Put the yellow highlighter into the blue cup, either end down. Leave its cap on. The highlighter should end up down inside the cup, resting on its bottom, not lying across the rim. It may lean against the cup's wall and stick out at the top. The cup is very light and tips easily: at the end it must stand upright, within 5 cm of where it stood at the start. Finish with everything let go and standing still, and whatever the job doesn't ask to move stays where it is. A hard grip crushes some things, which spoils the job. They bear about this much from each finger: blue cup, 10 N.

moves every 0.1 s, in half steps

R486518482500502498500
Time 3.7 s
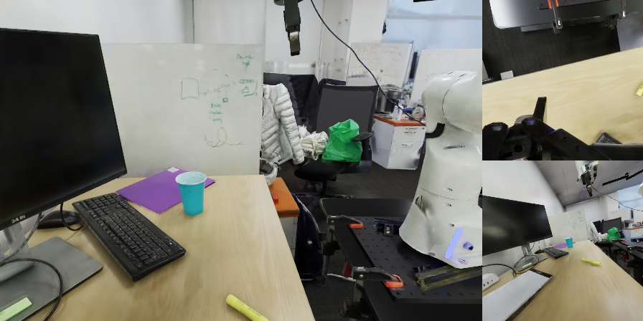C521 R533502423516598489482492402088e634441391

R474536464500506494500
R447572431499512489500
R425602405500516485500
R413622389500520484500
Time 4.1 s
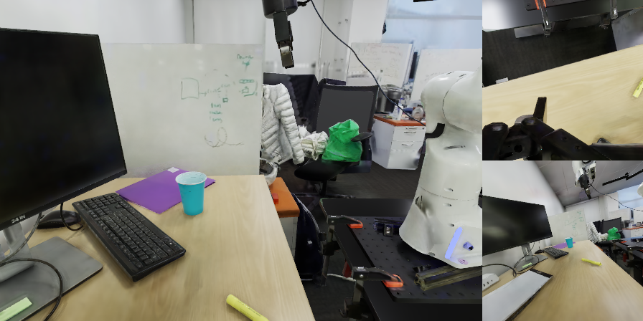C521 R527511413521597488478493403088e628440391

R410632384499520481500
R412634385499522481500
R413632389497524481500
R416632392497524481500
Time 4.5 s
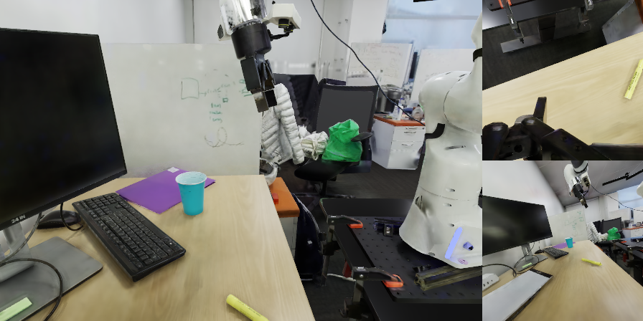C521 R517529397528595486470494405088e614439391

R416632392497524481500
R417634394497526481500
R417636394495526480500
R421642397493526480500
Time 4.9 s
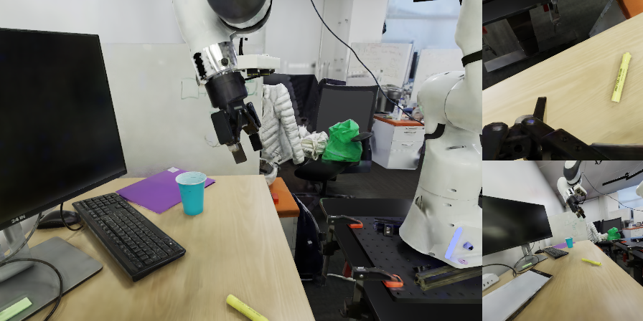C521 R507550381536591480459496409088e594442390

R422646400493526480500
R431654404493528480500
R437658408493528478500
R450652419493526480500
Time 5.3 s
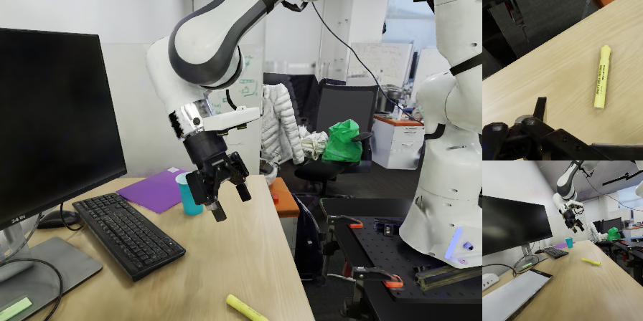C521 R499576365544585471447498415088e571452387

R460644430493524480500
R472620448492522483500
R479600462493520488500
R482568473496516493500
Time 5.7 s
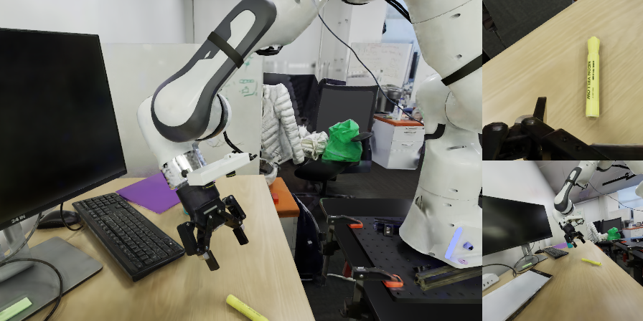C521 R498594358548580465441500419088e558463386

R484544482497512495500
R485518486499510498500
R485504488498508500500
R484498490500508500500
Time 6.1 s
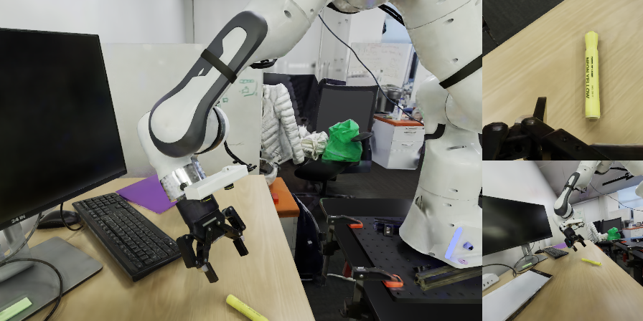C521 R498600356549579462439500421088e555467386

R485496492500506500500
R487498493500506500500
R489498493
R491500494
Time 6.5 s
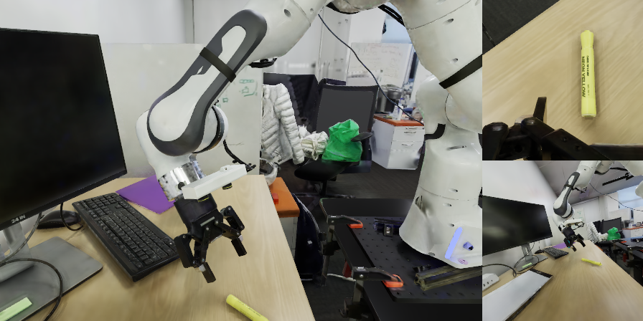C521 R497599356548579462437501422088e555467386

R495500497
hold
hold
hold
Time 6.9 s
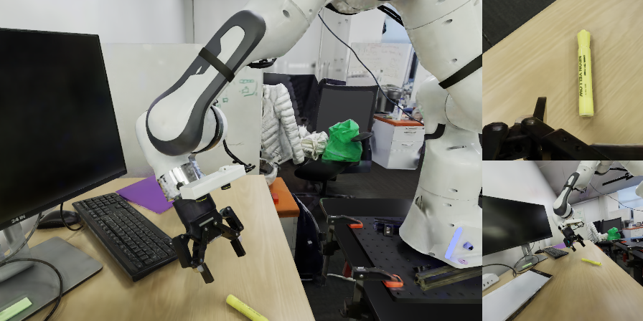C521 R496599355548579461436501423088e554467386

hold
hold
hold
R506518491500500500489
R514538485500500500489
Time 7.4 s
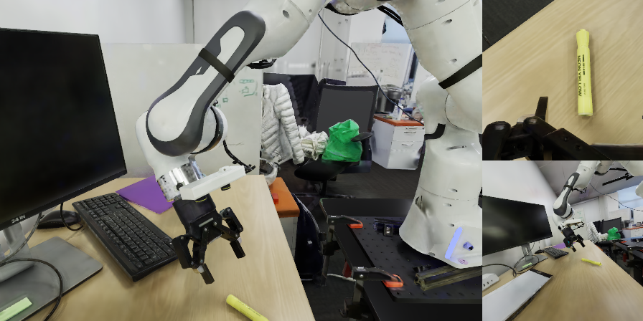C521 R496600355548579461436500423081e554468386

R519560480500500500480
R525576482500500500489
R524574486500500500478
R523568489500498500487
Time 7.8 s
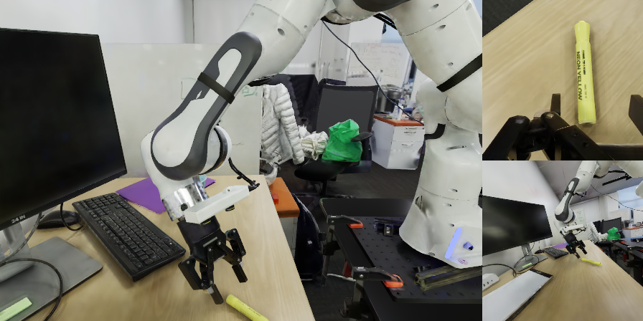C521 R498609352547578460435501424065e551471386

R518550492500496502477
R516536496500496502487
R511518497499494504489
R508508500497494503500
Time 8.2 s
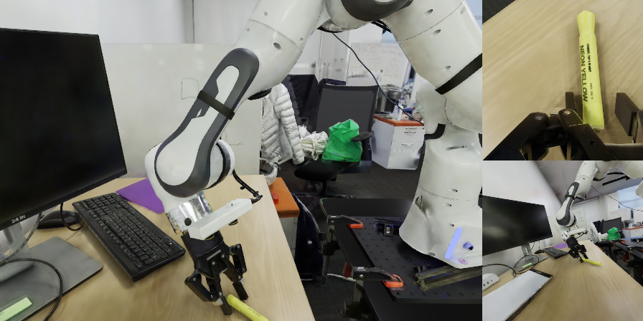C521 R499616351548578460434501425042e548475385

R506502500497494503500
R506500501
R506500501
R508500502
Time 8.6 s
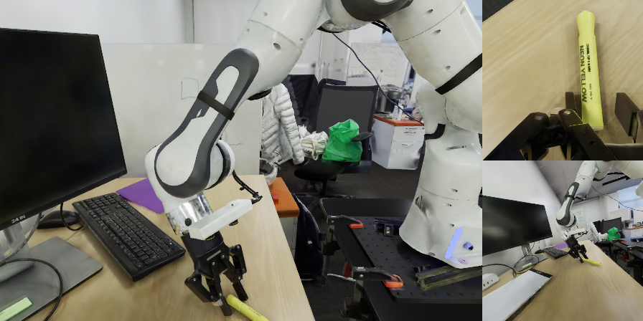C521 R499616351547578460435500424042e548475385

R508500502
R508500502
R505500503
R505500503
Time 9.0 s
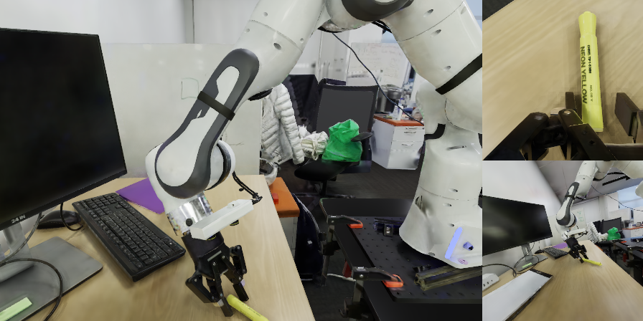C521 R500616351548578460436499423042e548475385

R505500503
R505500503
R505500503
R503500503
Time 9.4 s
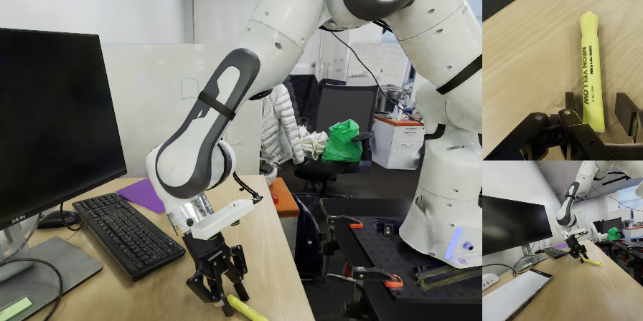C521 R500616351547578460436499423042e549474384

hold
hold
hold
hold
R500500502502500500460
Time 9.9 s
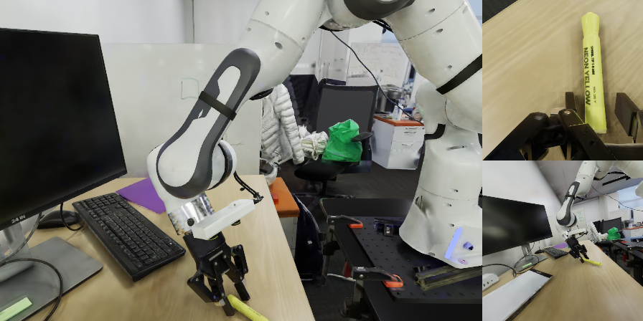C521 R500616351547578460436499423042e549474384

R500500502502500500460
R498500500500500500461
R499500498500500500471
R497502495500500500480
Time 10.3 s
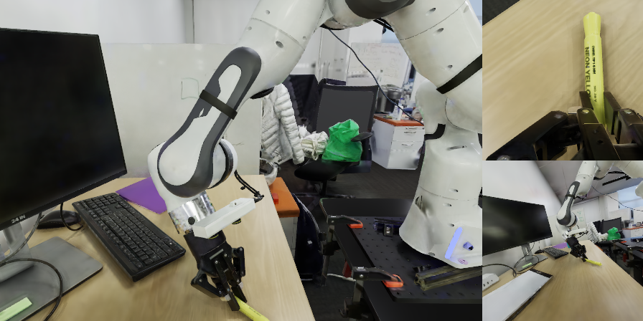C521 R501616352547579460436500423017e549474384

R497502497500500500484
R497502497500500500484
R497502497500500500484
R497502497
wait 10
R499472504
R499444504
R494390517510508509490
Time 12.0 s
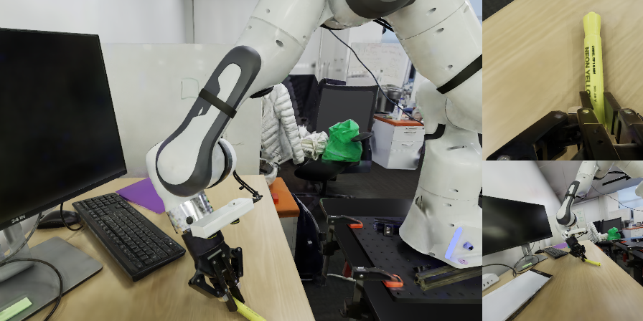C521 R499614351546579460436499423017e551472384

R493338529518514517490
R492304556530522528490
R497290578540526537490
R499302601547532541490
